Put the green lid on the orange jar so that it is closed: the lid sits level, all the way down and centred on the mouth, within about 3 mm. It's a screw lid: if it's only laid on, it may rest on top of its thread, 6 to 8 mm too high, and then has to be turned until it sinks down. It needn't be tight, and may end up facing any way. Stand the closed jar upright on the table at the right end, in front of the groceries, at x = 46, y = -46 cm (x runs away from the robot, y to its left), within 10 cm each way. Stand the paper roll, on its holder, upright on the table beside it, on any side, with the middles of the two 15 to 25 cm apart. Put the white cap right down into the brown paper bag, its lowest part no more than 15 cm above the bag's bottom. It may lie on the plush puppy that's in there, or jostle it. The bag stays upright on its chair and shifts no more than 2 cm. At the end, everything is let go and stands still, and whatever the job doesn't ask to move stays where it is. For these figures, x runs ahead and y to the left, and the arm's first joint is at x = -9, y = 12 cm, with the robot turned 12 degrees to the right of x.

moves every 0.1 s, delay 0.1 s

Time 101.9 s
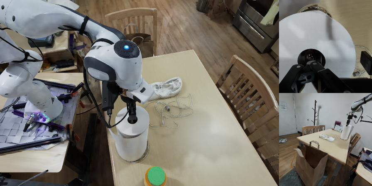C555 R487668342500600500486500599068e376571379

R502500497
R502500497
R502500498
R502500499
R502500499
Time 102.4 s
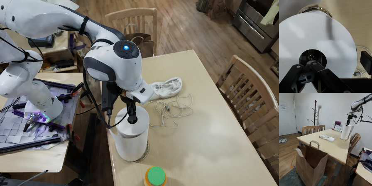C555 R487667342500600500487500599068e376571379

hold
hold
hold
hold
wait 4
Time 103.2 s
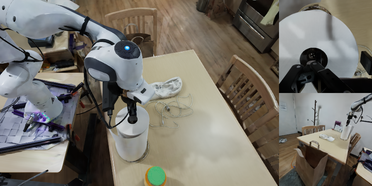C555 R488668342500600500487500599068e377571378

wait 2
R499485501
R499472501
R498459501
R497452501
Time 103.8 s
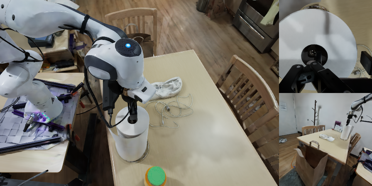C555 R488664342500600500487500599068e377571379

R495456510504505498500
R494463520509510497500
R493478534512514497500
R493488542513515497500
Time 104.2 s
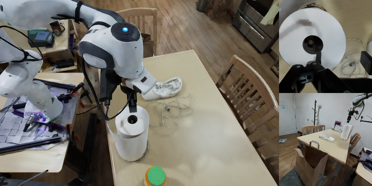C555 R489652344502600504491496600068e374570379

R492496547513515497500
R491500551513515497500
R489503552513515497500
R489505552513516496500
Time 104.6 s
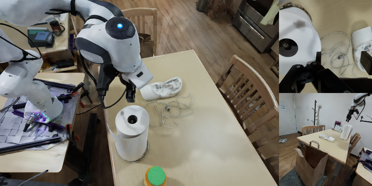C555 R489650358506598518506481598068e370570380

R491508551513516495500
R492511550513516495500
R492514548513517495500
R493517547513517495500
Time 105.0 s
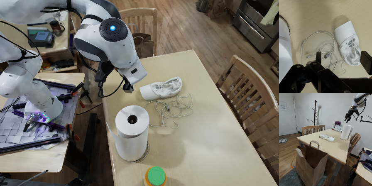C555 R489652373512595530519468593068e366569382

R493519546513517495500
R493521545513517495500
R494524542512517495500
R494527539512517496500
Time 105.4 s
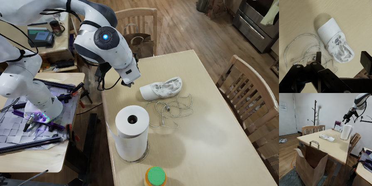C555 R490657384520590539528456585068e363569383

R495531535512517496500
R496534531512517496500
R497537525512517496500
R498540521512516496500
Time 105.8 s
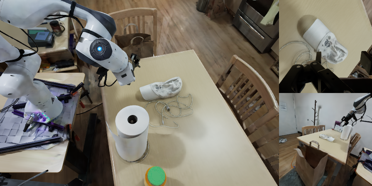C555 R492666397531582548540443572068e363569384

R500544516512516496500
R502547512513517496500
R503549508512517496494
R504550505512517497494
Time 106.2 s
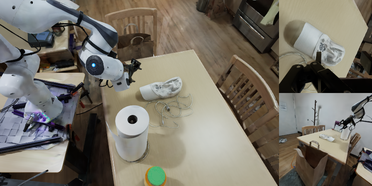C555 R493676402542574553547432556067e366569384

R504550501511516497494
R505550499510515497500
R502537496506511499500
R502535495505509499500
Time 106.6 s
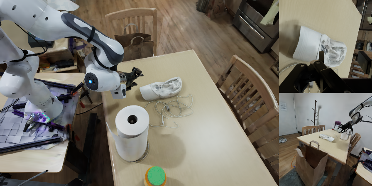C555 R495690405553564556552424538060e376571385

R503529497505509499500
R505526498506509498500
R503520498504506498500
R503519498504505499495
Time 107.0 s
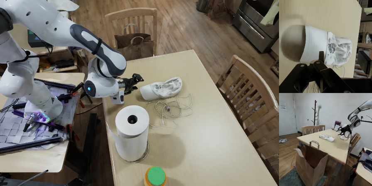C555 R496698405558560554554421529060e384573385

R503516498503505499495
R503515498503505499500
R502514498503504499500
R501514498503504499500
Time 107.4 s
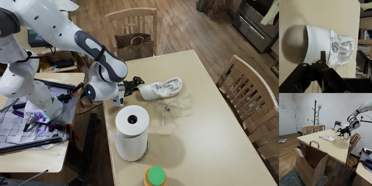C555 R498702405561557554555420523055e388574385

R501513497502503499500
R500513497502504499500
R500512497502503499500
R499509496501503499500
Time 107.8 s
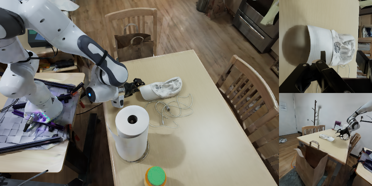C555 R498705405563555554555419519055e391575385

R499506496
R498504496
R498502496
R497502496
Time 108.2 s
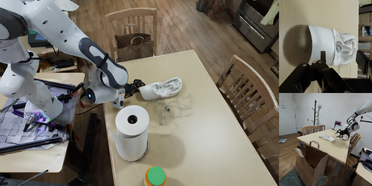C555 R499707405564555554555418518055e393576385

R497502496
R497502497
R496502499
R496502501
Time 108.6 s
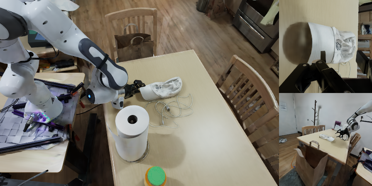C555 R499707404565554553554418517055e393576385

R496501502
R497500501
R498499500
R499499500
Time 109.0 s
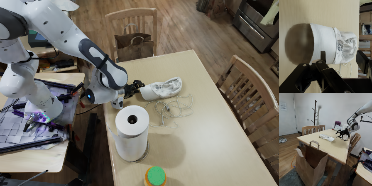C555 R498708404565555553555418518055e393576385

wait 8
R498506505
R497514511
R496523516
R496530519
